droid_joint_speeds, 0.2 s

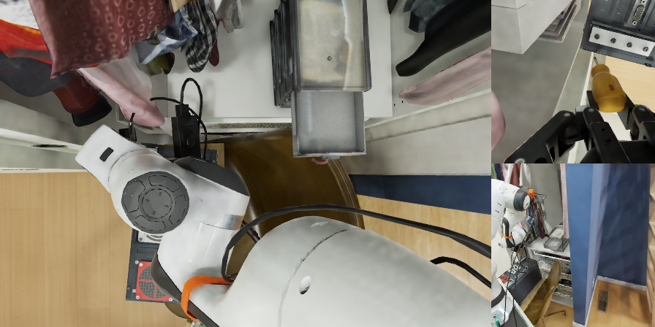R joints 13 40 30 -126 -60 175 -25, 329 480 8, 4 34 -94, -87 -46 -20, 26. Camera 372 317 731, 5 -7 -100, 37 -93 8

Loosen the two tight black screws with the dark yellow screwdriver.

[-0.05, 0.02, 0.05, 0.00, 0.06, -0.03, -0.07, 1.00]
